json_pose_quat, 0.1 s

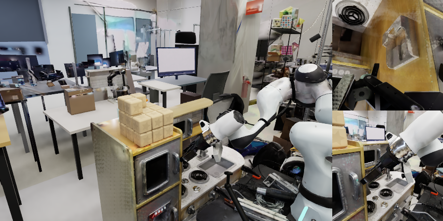R 512 224 306, 61 37 -70, -52 86 0, 86. Camera -146 862 863, 73 -60 -33, -63 -78 0
{"arm": {"position": [0.512, 0.224, 0.306], "rotation": [0.369, -0.248, 0.889, 0.105], "gripper": 0.086}}

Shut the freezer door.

{"arm": {"position": [0.517, 0.226, 0.308], "rotation": [0.372, -0.243, 0.890, 0.102]}}
